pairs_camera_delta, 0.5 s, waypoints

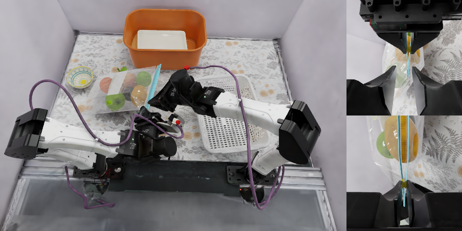R -78 -52 780, -69 -14 71, 54 55 64, 7. L -97 -16 756, 8 -82 57, 52 53 68, 26. Camera 853, 2 -46 -89

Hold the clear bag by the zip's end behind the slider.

R: position x=+0 y=+0 z=+0 rotation rx=+0.1 ry=+0.1 rz=+0.0 grip=-7 | L: position x=+10 y=-1 z=+4 rotation rx=-1.4 ry=+0.9 rz=+1.3 grip=-26
